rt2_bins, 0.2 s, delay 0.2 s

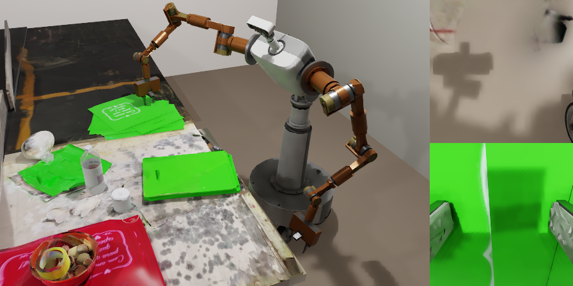R 626 -709 18, 1 0 -100, 99 11 1, 50. L 381 443 -368, 24 -3 -97, 1 -100 3, 84. Base. Camera 1451 1288 1129, -46 -69 -56, -83 55 0

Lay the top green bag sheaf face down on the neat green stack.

0 128 128 128 128 129 128 107 128 128 128 128 128 128 4 128 128 128
